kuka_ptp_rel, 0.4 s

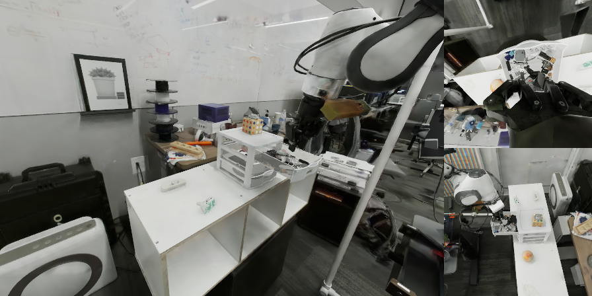R joints 17 0 -16 -143 -17 154 28, 517 -4 490, 19 -11 -98, 24 97 -6, 39. Camera 267 523 687, 70 -60 -38, -63 -77 6

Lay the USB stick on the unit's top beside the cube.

PTP_REL {A1 -0.04, A2 1.52, A3 0.03, A4 1.29, A5 -28.73, A6 1.91, A7 38.17}
GRIP(17.4)
